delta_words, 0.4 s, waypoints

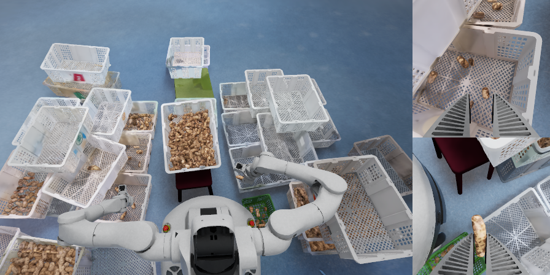R 226 1265 512, -9 98 20, 39 -15 91, 21. L -532 1423 434, -24 91 34, 96 17 21, 41. Camera 1659, 0 84 54, 100 0 0

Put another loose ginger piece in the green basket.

R right 88 down 118 near 61 tipnear 3 cw 19 tipleft 3 close 21 L right 0 tipaway 0 open 1
